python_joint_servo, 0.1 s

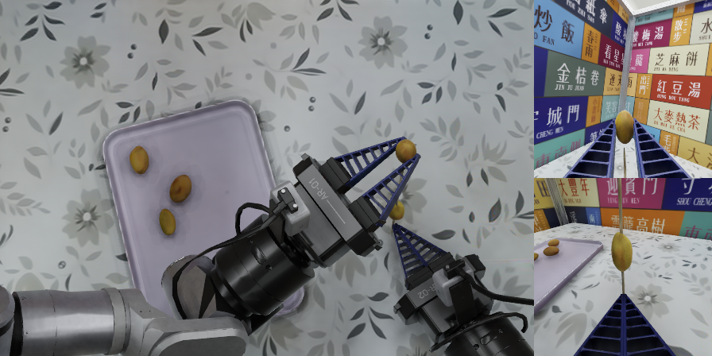R joints 14 -29 24 -93 13 -19 -62, 349 -149 52, 85 49 -19, 50 -87 0, 2. L joints -53 33 -89 -92 -99 55 -66, 387 -125 285, 54 -76 37, -84 -52 14, 22. Camera 134 28 1151, 26 -1 -97, -3 -100 0
right.servo_j([0.242, -0.512, 0.416, -1.626, 0.229, -0.333, -1.086])
right.gripper.move(0.002)
left.servo_j([-0.918, 0.583, -1.546, -1.607, -1.721, 0.953, -1.146])
left.gripper.move(0.022)

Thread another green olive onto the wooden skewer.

right.gripper.move(0.000)
left.servo_j([-0.910, 0.572, -1.555, -1.585, -1.732, 0.963, -1.156])
left.gripper.move(0.016)
